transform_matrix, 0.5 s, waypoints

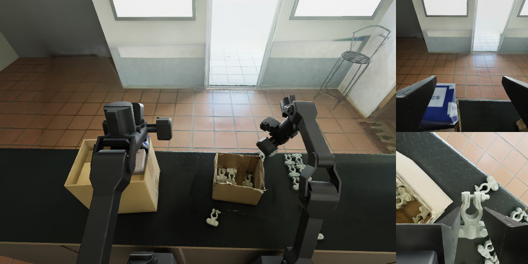R 429 -225 164, 15 19 -97, 62 -78 -6, 24. L 361 236 382, 93 2 -38, 2 -100 -1, 86. Camera -67 55 797, 68 2 -74, 2 -100 -1
right matrix: 0.772 0.617 0.151 0.429 0.590 -0.785 0.189 -0.225 0.235 -0.057 -0.970 0.164; gripper: 0.024
left matrix: 0.377 0.015 0.926 0.361 0.000 -1.000 0.016 0.236 0.926 -0.006 -0.377 0.382; gripper: 0.086

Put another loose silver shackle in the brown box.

right matrix: 0.335 0.927 0.171 0.356 0.855 -0.375 0.359 -0.134 0.396 0.026 -0.918 0.239; gripper: 0.015
